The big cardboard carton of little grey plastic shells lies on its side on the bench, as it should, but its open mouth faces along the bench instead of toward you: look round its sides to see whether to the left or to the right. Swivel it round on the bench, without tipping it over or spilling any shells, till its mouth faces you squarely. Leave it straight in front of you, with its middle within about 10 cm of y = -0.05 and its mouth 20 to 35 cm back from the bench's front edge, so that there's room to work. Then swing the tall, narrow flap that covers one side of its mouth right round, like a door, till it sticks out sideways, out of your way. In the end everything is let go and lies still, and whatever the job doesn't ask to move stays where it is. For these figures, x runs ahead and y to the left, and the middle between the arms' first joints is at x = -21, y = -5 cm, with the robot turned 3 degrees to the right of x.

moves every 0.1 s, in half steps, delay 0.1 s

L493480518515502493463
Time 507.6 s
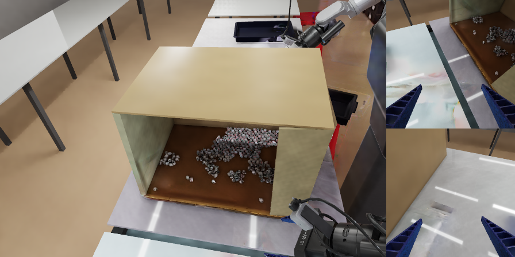C540 R574664534421559484480499598104e678577530 L529662333433557547557499582103e637634308

L489460535530506488464
L483452536534506487478
L482456532534506487500
L482456532534506487500
L484456534536506485500
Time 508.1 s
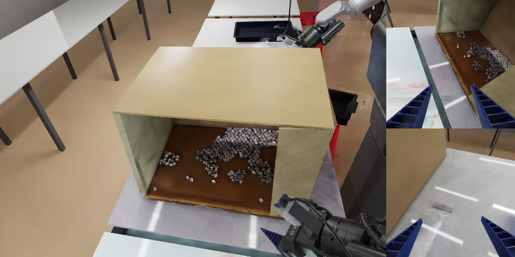C540 R574664534421559484480499598104e678577530 L526651343442547567559467574067e627633306

L485454536534506485500
L483452538534506485500
L484448544534506487500
L487446546534506487500
L488440551536506485500
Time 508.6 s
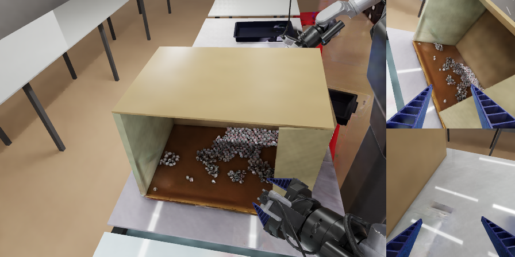C540 R574664534421559484480499598104e678577530 L523637354452529583556438555067e616633306

L489436555536506485500
L490430561534508487500
L491426565534506487500
L492420571534506487500
L495414576535508489500
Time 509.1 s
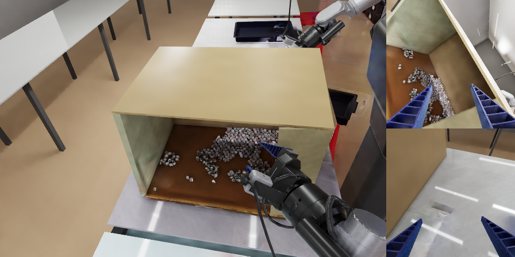C540 R574664534421559484480499598104e678577530 L520618370459507591548417528067e608634310

L499448545519504494500
L501486514
hold
hold
hold
R500500500500500500460
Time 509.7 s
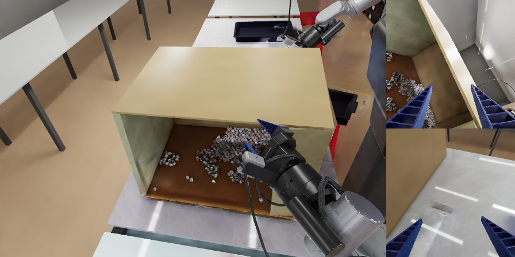C540 R574664534421559484480499598104e678577530 L520612376461500592546413520067e605635312

R500500500500500500460
R500500500500500500460
R500500500500500500460
R500500500500500500460
R500500500500500500460
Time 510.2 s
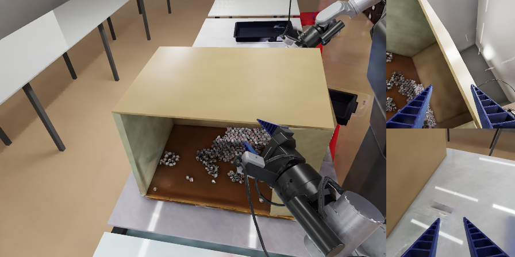C540 R574664534421559484480499598027e678577530 L520612376461500592546413520067e605635312

R500500500500500500474
R500500500500500500491
hold
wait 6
R511508496e507504496
R545530483502496498500e530514486
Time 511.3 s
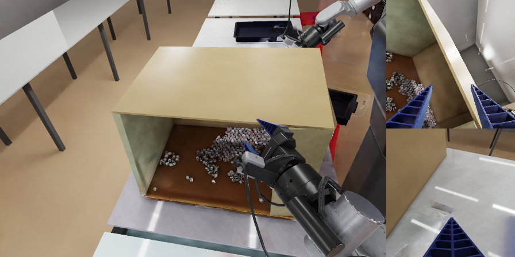C540 R574664534421559484480499598000e681579528 L520612376461500592546413520067e605635312

R587556458499492494500e558528472
R611572423495486497500e577542456
R615576383492482502500e586554440
R603566343487482507500e587562424
R575540314485480515500e582566410
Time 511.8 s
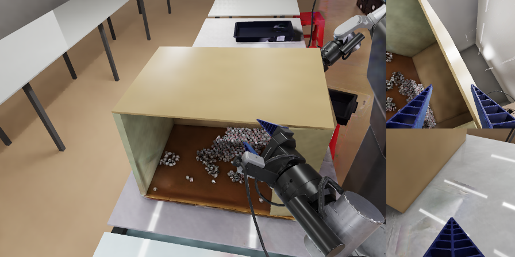C540 R601681510424559472467501594000e697589516 L520612376461500592546413520067e605635312

R542510302483480526500e568568403
R511484310484484532500e552564404
R489464335486488531500e536556413
R479456374489492529500e521542433
R483468426494496520500e510526459
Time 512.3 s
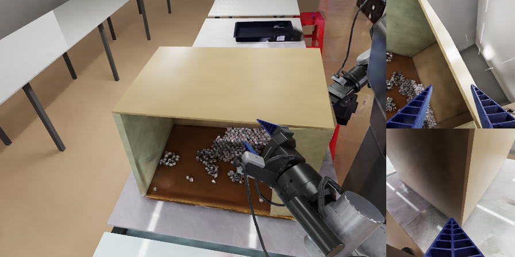C540 R604678466417534456453500588000e711603495 L520612376461500592546413520067e605635312

R492488471497498507500e503512483
R497498495
hold
hold
hold
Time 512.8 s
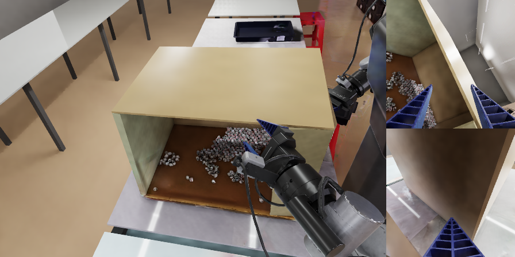C540 R604676462417531454452500588000e712606491 L520612376461500592546413520067e605635312

L504498509500500500479
L505498517500500500479
L508498519500502502490
L505498517
L505498515
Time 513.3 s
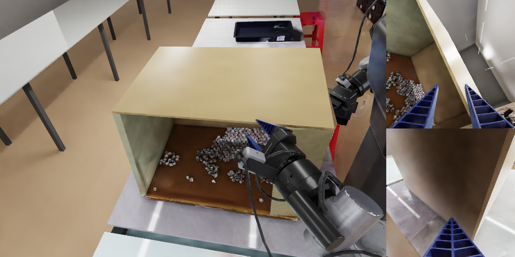C540 R603676462417531454452500588000e712606491 L521612380461500592546414520047e605636312

L505498515
L505500513
L504500511
L504498511
L502498510
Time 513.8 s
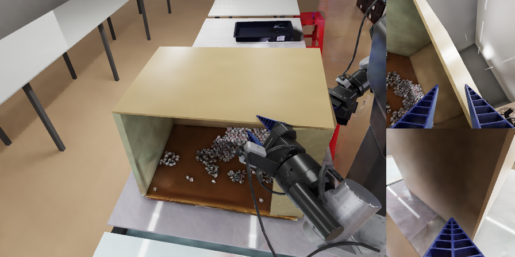C540 R603676462417531454452500588000e712606491 L522611383461500592547414519047e606637313

L502500510
L504500509
L504498509
L504498509
L504498509
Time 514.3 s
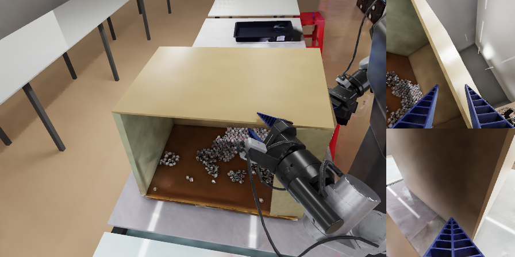C540 R603676462417531454452500588000e712606491 L522611385461500592547414519047e606637313

L504500509
L502500510
L502500510
L502498508
L501498504500500500460
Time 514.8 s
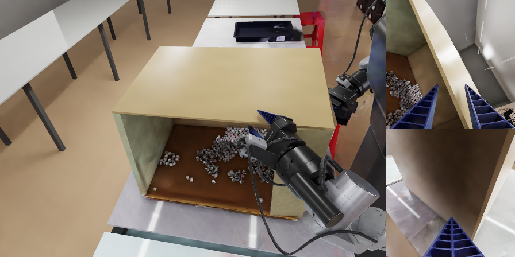C540 R603676462417531454452500588000e712606491 L523611387461500592547414519047e606637313

L500498500500500500460
L500500500500500500468
L500504500500500500486
L500504500500500500486
L500504498500500500486
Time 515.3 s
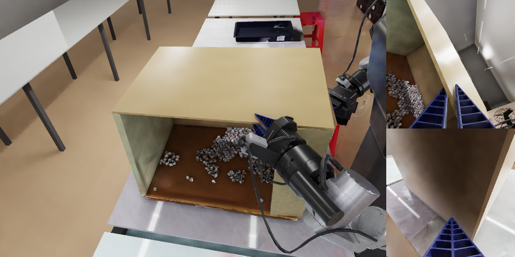C540 R603676462417531454452500588000e711606492 L523610388462499592547413519015e606638313

L500504498
L498504498
L498504498
L500504500
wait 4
R489498498 L500502498
R478496494 L498502498
R475496489 L500500500
R475496487
R473496487 L498500498
R473496487 L498498498
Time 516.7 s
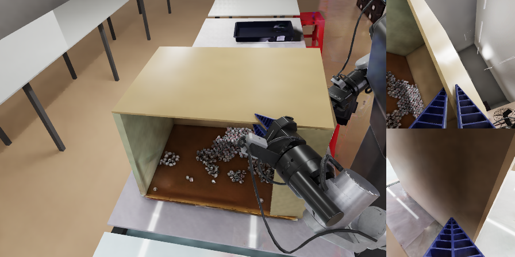C540 R597675461416531455453500588000e709608496 L523610388462499592546413518015e606638313

R484498491
R491496504496500499500 L505498503
R489496516493502497500 L509498506
R484494524495502497500 L514498509
R482494524496502499500 L516498511
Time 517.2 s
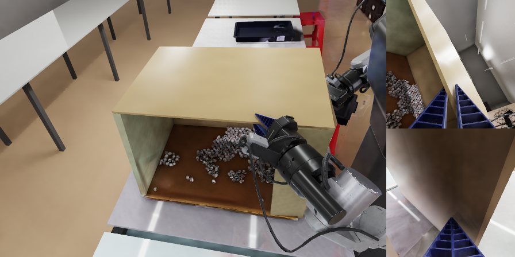C540 R593674462417531454453504588000e706610501 L524610388460500592546413519015e607638313

R479492527496504499500 L521498512
R479492527496504499500 L521498514
R479490527496504499500 L523498514
R482490522 L521498514
R482490520496502501500 L519498515500506500490
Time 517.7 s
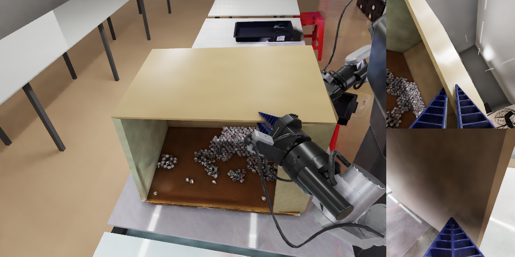C540 R589673468416530455456509589000e703610506 L527610390460500592546413520015e610639313

R480490522494504499500 L522498518500506500490
R478490525496504499500 L522498520
R478488523496502499500 L522498520
R478488523494502499500 L522498520
R478488525494504501500 L525498522
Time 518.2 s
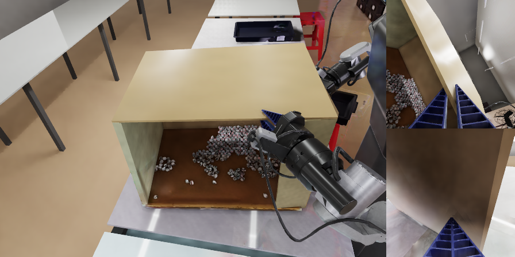C540 R584671474415530456459515590000e700610510 L529610392460500592546413519015e611639313

R480490522496504501500 L525498522
R483490518496502499500 L522498518
R483490518496502499500 L520498518500506500490
R480490520496502499500 L520498520500506500490
R478488521494502499500 L521498522
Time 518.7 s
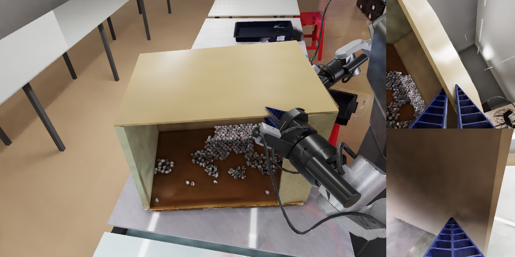C540 R581669479415529457461520590000e697610513 L532610395461500592545413519015e613640313

R476488523494502501500 L523498524
R478488521494502501500 L523498522
R478488521494504499500 L523498522
R480488520496504499500 L523498522
R483490516496502499500 L522498520
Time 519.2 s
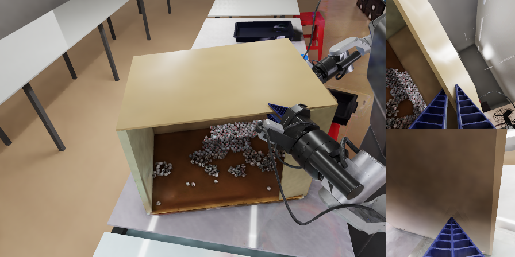C540 R576668485414528458465525590000e693610517 L534610399461500592545413519015e614640314

R481490516 L520498520
R479488518494502499500 L521498522
R477488519494502499500 L524498526500506502490
R477488519494502499500 L522498526
R477488519494502499500 L522498526
